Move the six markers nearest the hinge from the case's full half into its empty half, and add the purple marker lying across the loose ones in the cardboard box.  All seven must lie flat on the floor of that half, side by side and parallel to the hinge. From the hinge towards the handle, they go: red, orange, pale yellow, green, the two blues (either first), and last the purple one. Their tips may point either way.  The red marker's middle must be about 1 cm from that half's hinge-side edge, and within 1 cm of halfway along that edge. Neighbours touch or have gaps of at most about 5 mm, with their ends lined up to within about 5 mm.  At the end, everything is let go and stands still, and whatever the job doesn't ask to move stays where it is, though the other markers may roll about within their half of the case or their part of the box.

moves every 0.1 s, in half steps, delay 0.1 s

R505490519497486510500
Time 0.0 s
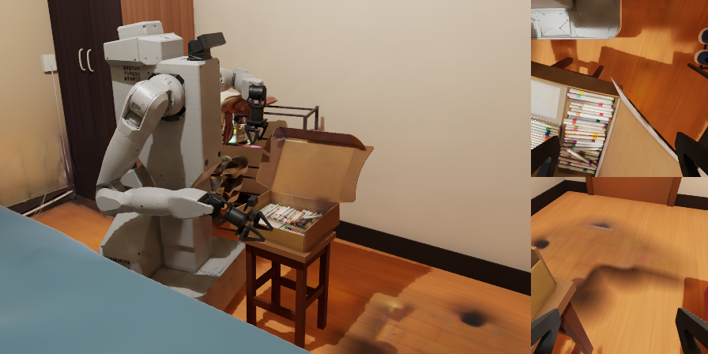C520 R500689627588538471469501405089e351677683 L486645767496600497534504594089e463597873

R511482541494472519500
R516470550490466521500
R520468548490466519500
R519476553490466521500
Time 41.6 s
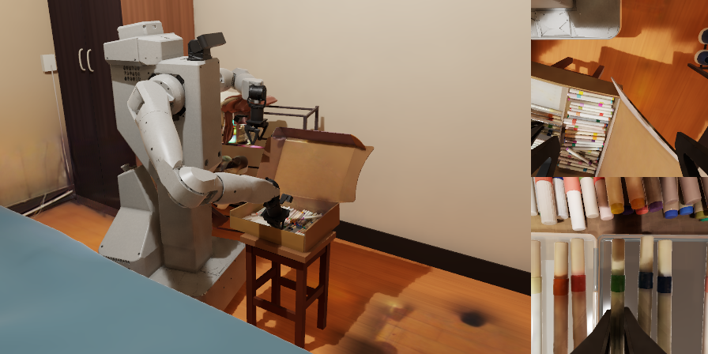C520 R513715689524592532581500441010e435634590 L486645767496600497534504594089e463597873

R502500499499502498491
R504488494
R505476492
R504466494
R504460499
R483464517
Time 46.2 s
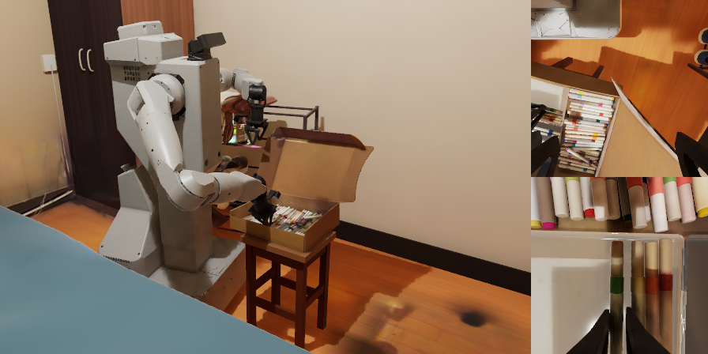C520 R501714699524592531580500440013e434636592 L486645767496600497534504594089e463597873

R521464486
R547472470
R562482459
R562488459
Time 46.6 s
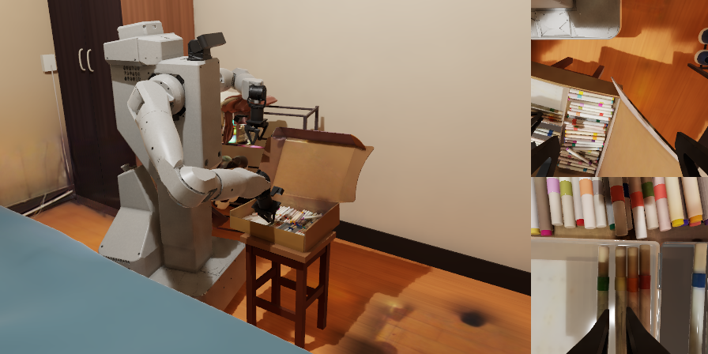C520 R505710696523592532581501441013e436633590 L486645767496600497534504594089e463597873

R550494469
R531498480
R522500485
R517500489
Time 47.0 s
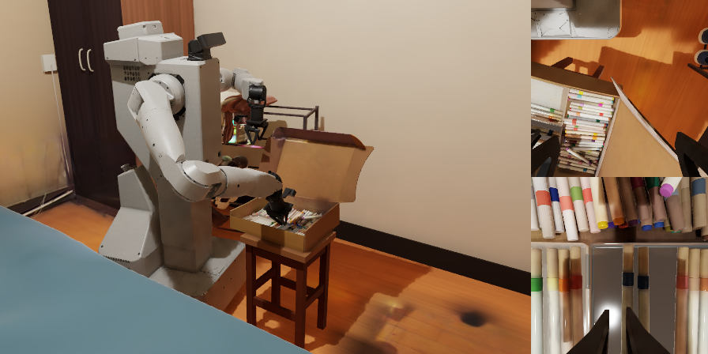C520 R516708688525592531580499440013e439628589 L486645767496600497534504594089e463597873

R517500489
R516502490e501504504
R513498495e499506503
R501500504
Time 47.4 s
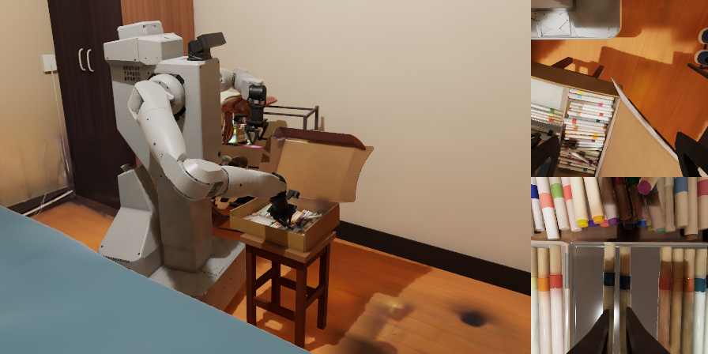C520 R520709686525592531580499440013e440627589 L486645767496600497534504594089e463597873

R484508510
R481512513
R484514510
R488512509
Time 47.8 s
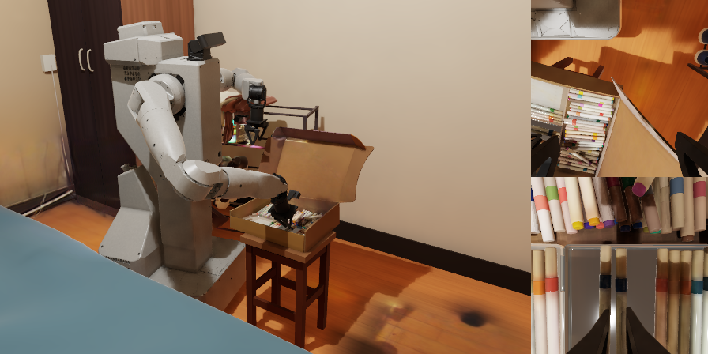C520 R520710686524592532580500440013e439629589 L486645767496600497534504594089e463597873

R490506508
R494504506
R496502506
R495500504
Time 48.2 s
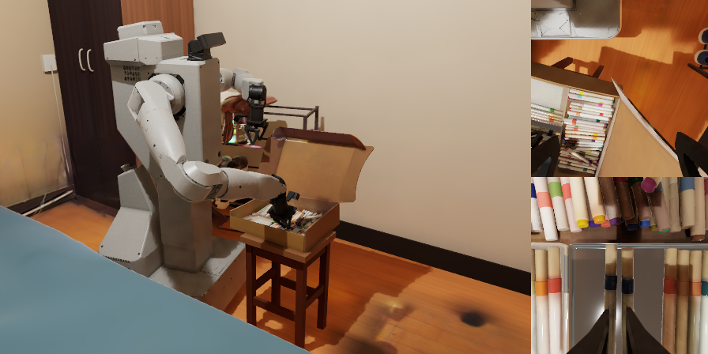C520 R519711687524592532580500440013e439629590 L486645767496600497534504594089e463597873

R493500505
R493500505
R495500504
R496500501
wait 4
R494500502
R488502502
R485502501
R491502499
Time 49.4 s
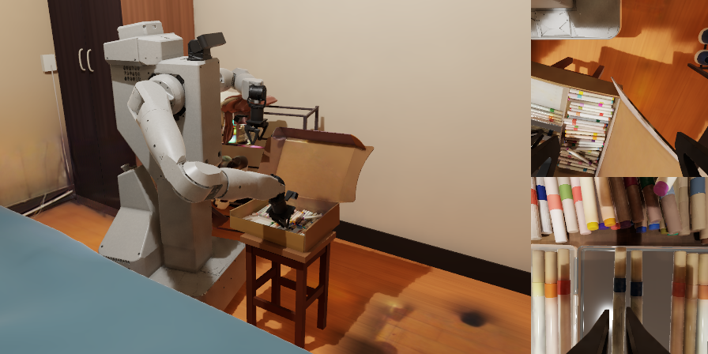C520 R517711688524591533581500441013e439630590 L486645767496600497534504594089e463597873

R499502496
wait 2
R503502497
R504502494
R505508496
R503514497
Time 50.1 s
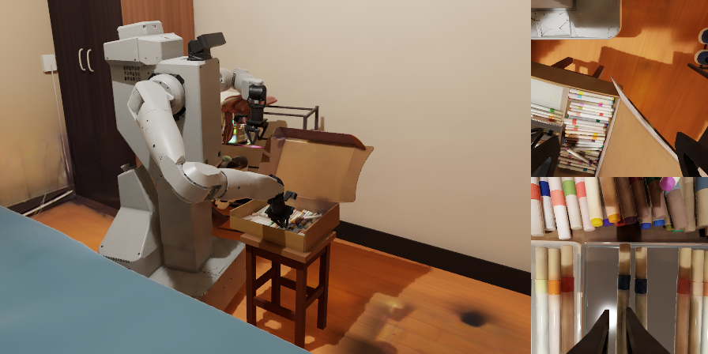C520 R517712688524591532580500441013e438630590 L486645767496600497534504594089e463597873

R501512497
R498512501
R498514501e494516506
R498514501e492518507
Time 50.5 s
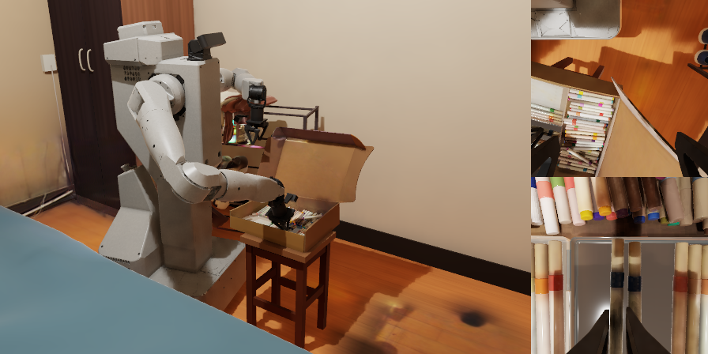C520 R518713687525591532580499440013e438630590 L486645767496600497534504594089e463597873

R494514500
R497508499
hold
hold
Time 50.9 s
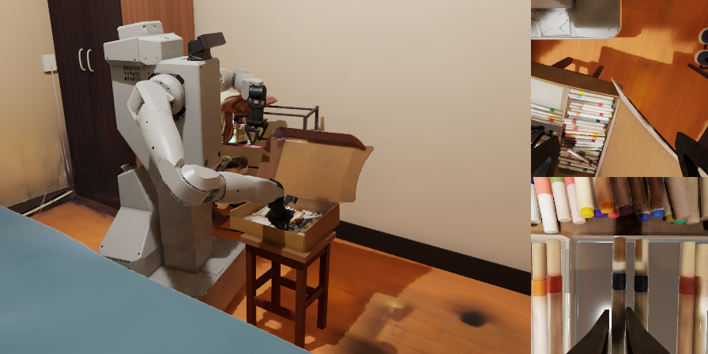C520 R517715687524591532580500440013e437632590 L486645767496600497534504594089e463597873

hold
R502500499498500501487
R500500500500500500487
R502500499500500500491
R501500497500500500491
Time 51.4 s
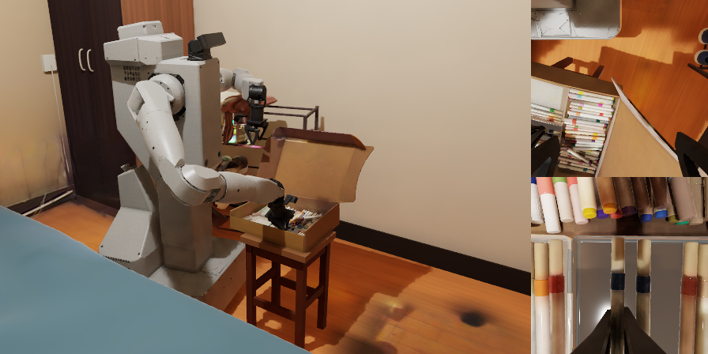C520 R517715687523592532580500441010e437632591 L486645767496600497534504594089e463597873

R501502497500500500491
R504490494
R505478492
R502468495
R498464501
R473470520
R450478537
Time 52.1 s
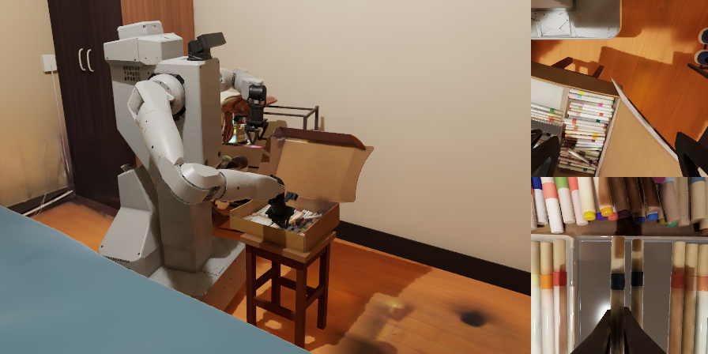C520 R517711686524592531580499441010e437631590 L486645767496600497534504594089e463597873

R448488538
R440502539
R442504538
R443504538
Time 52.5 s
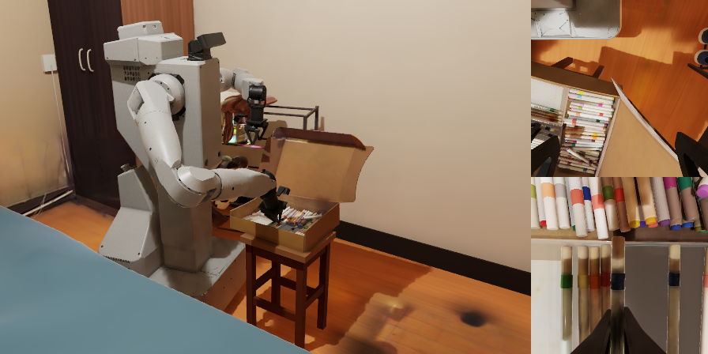C520 R509708693525592531580498441010e434634590 L486645767496600497534504594089e463597873

R448506538
R460508530e499506504
R466508525e506502504
R476502522
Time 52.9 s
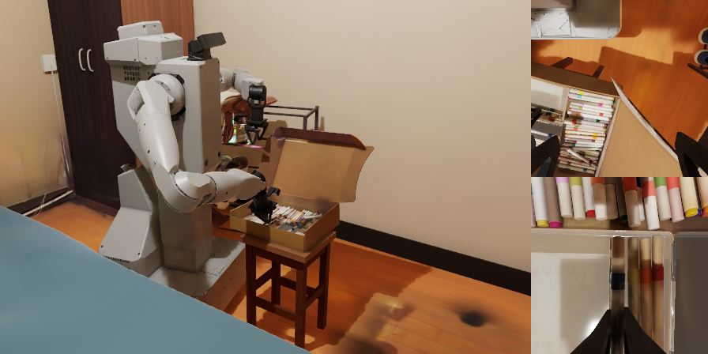C520 R499711698523592531580500440010e431638591 L486645767496600497534504594089e463597873

R486496520
R486498516
R491506510
R495510508e510496503
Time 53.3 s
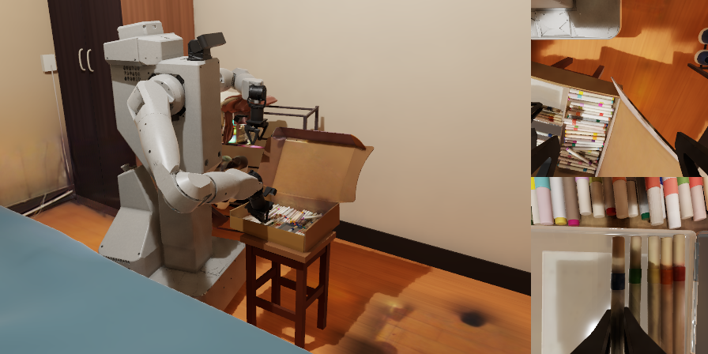C520 R497712700524592531580499440010e431638591 L486645767496600497534504594089e463597873

R498512507e511496502
R497510503
R503504503
R501506504
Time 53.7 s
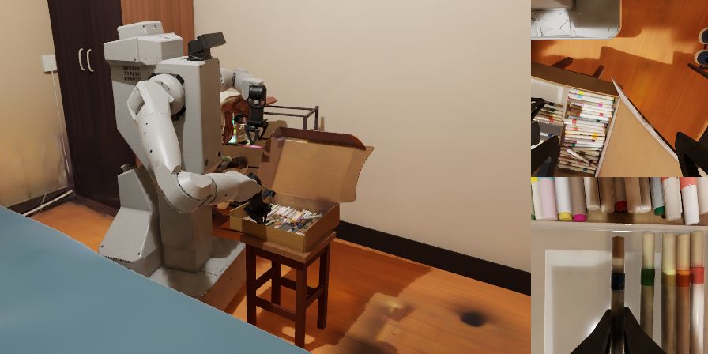C520 R495715701523592532580500441010e432638592 L486645767496600497534504594089e463597873

R501504504
hold
R497500503
R497500503
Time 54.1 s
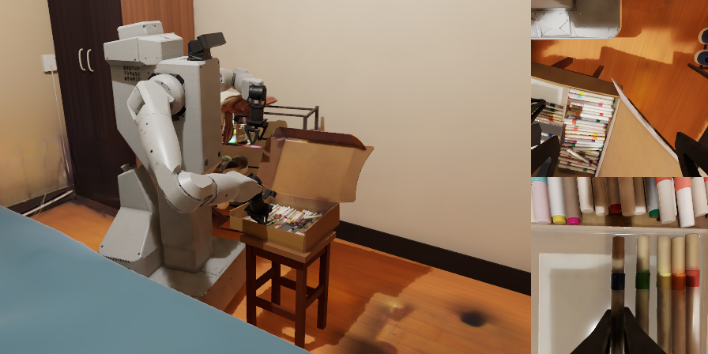C520 R496715701524592532580500440010e432638592 L486645767496600497534504594089e463597873

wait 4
R502496499500500500514
R505494496
R507494495
R507496495500500500493
R505480496500500500491
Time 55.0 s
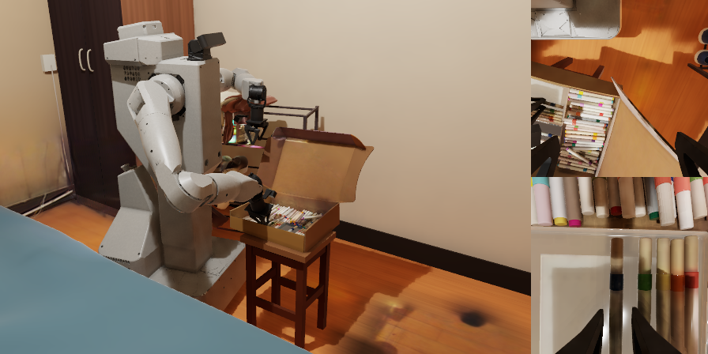C520 R496714701523592532580501441020e432638592 L486645767496600497534504594089e463597873

R505464496500500500495
R527466482
R555474463
R562484454
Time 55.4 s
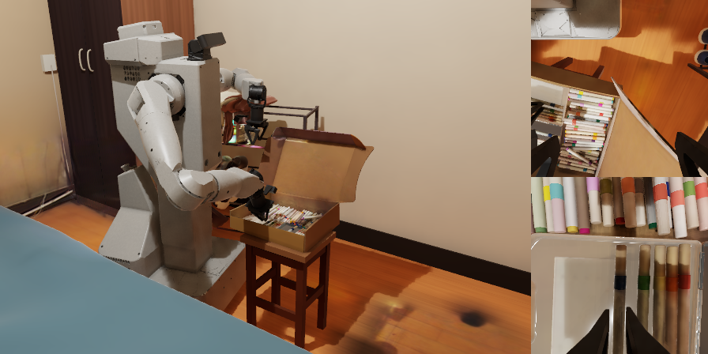C520 R498710701521592534582503442013e434635591 L486645767496600497534504594089e463597873

R566490453497504497500
R563494458
R557496462
R553498464
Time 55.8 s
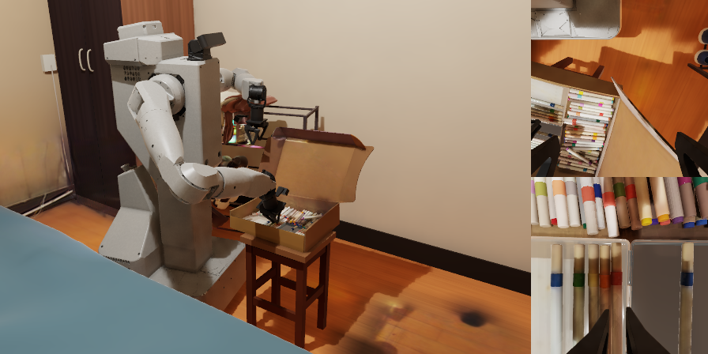C520 R510709692522592533581502441013e437630589 L486645767496600497534504594089e463597873

R548498468
R539500473
R536500476e503502501
R527500482e499506503
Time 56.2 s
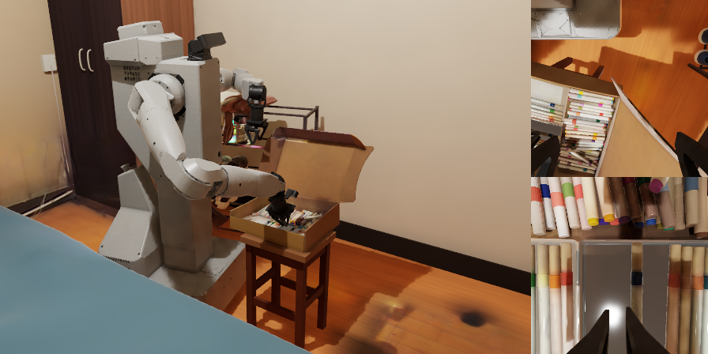C520 R518709686523592532580501441013e440627589 L486645767496600497534504594089e463597873

R521502486
R510506492
R504506499
R497508503
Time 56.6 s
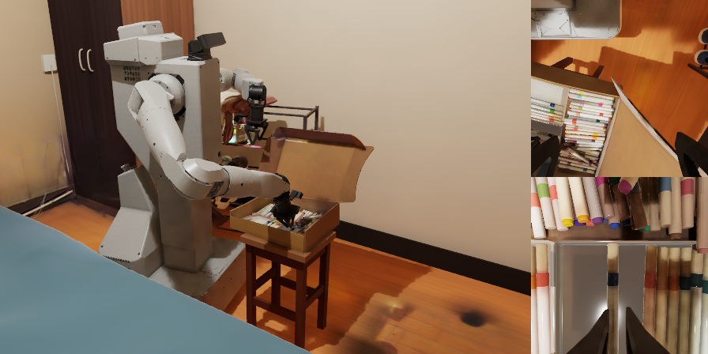C520 R522709684523592532580501440013e440627589 L486645767496600497534504594089e463597873

R491508505
R493512505
R495514504
R497508503
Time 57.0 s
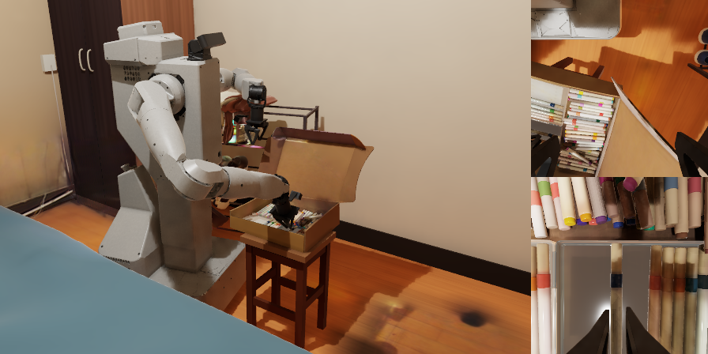C520 R521710685523592532580501440013e440628589 L486645767496600497534504594089e463597873

Re492512503
Re492510501
hold
hold
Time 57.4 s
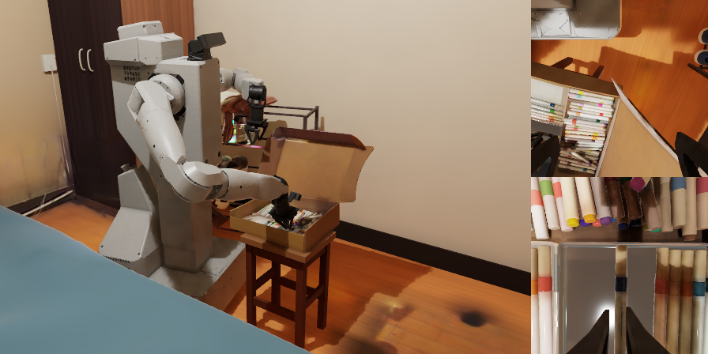C520 R520711685523592532580500441013e439630590 L486645767496600497534504594089e463597873

hold
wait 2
R501506496500500500508
R502512493500500500508
R501514491500500500505
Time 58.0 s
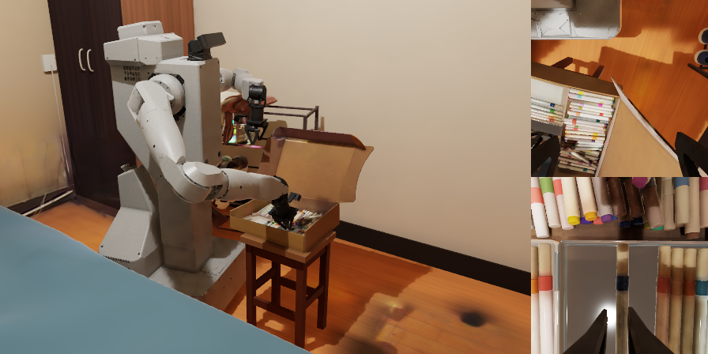C520 R520712685523592532580501441018e439630590 L486645767496600497534504594089e463597873

R501514496
R497516499
R498516501
R498510501
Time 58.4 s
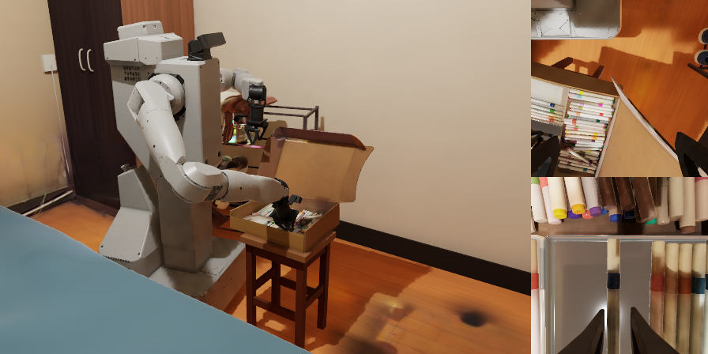C520 R521714683524592532580500440020e439630590 L486645767496600497534504594089e463597873

R499504503e492512503
Re492510503
R495506504
R496504501
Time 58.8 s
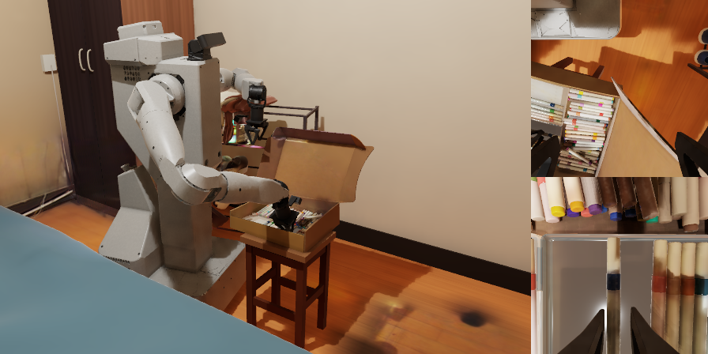C520 R521715684524592532580500440020e438632590 L486645767496600497534504594089e463597873

hold
hold
hold
R500500500500500500480
R500500500500500500480
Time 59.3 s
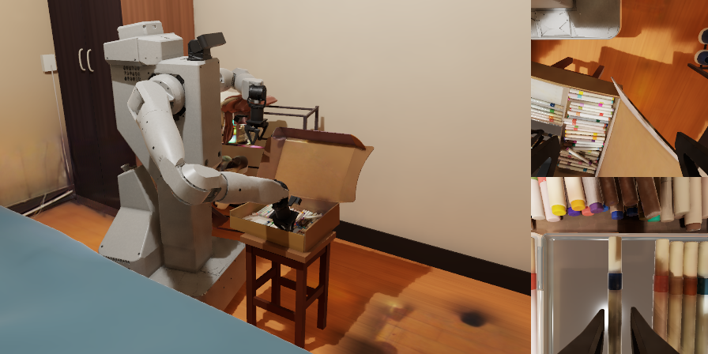C520 R521715684523592532580501440015e438632590 L486645767496600497534504594089e463597873

R502500499499500498491
R500500500499500498491
R500500500500500500491
R502490495
R505478492
R504470492
R500462500
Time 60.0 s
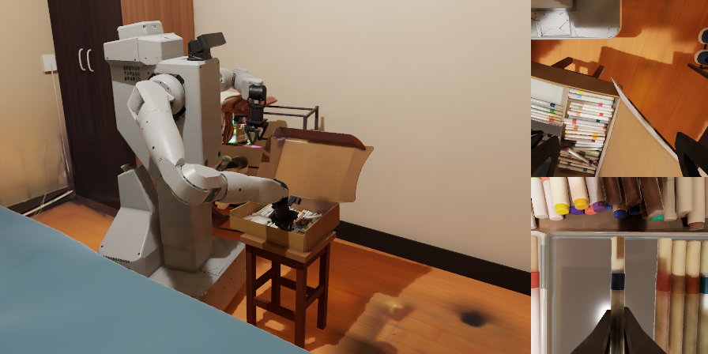C520 R520714684523592532581501441010e438632590 L486645767496600497534504594089e463597873

R476470517
R454480536
R434490547
R445500537
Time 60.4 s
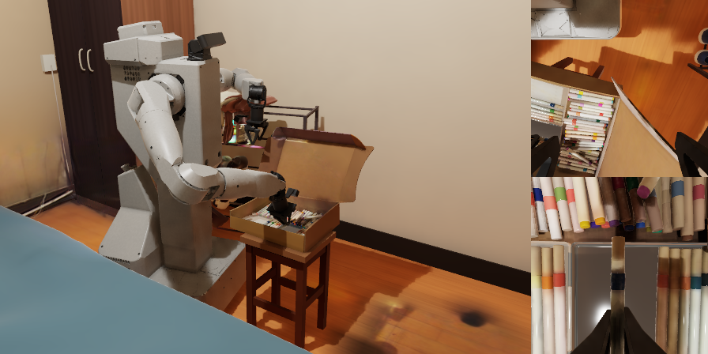C520 R517707687525592531580499440010e436631589 L486645767496600497534504594089e463597873

R453502530
R455502529
R450498537e491510503
R442502545e493510505
